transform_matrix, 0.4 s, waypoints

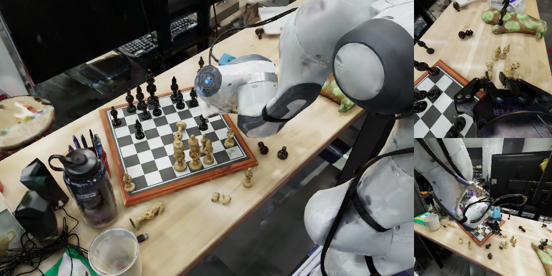R 476 -205 58, 16 -66 -73, -98 -22 -2, 37. Camera -16 432 798, 49 -46 -74, -69 -73 0
matrix: 0.143 -0.976 0.164 0.476 -0.719 -0.216 -0.661 -0.205 0.681 -0.023 -0.732 0.058; gripper: 0.037

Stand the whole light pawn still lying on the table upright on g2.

matrix: 0.151 -0.977 0.149 0.484 -0.689 -0.212 -0.693 -0.220 0.708 0.002 -0.706 0.020; gripper: 0.036
